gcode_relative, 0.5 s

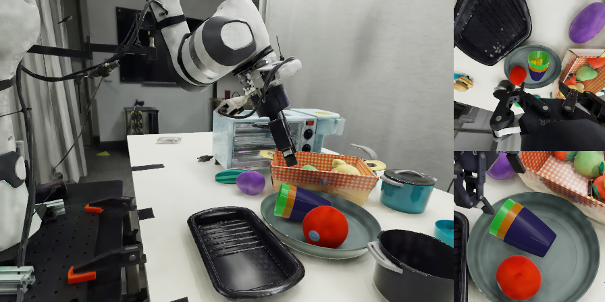R 554 -29 149, 36 -25 -90, 58 82 0, 88. Camera 214 -467 317, 37 89 -28, 93 -37 4

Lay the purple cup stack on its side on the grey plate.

M2
